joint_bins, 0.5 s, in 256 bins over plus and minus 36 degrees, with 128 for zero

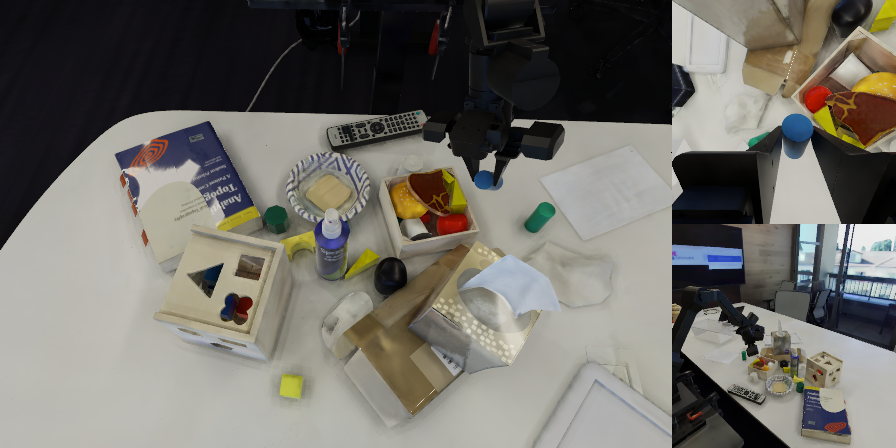R joints 12 130 77 -10 -4 48, 484 119 138, 44 17 -88, -48 -79 -39, 25. Camera 848 -110 693, -45 0 -89, -1 100 0

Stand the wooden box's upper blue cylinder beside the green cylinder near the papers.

152 98 64 198 138 71 0
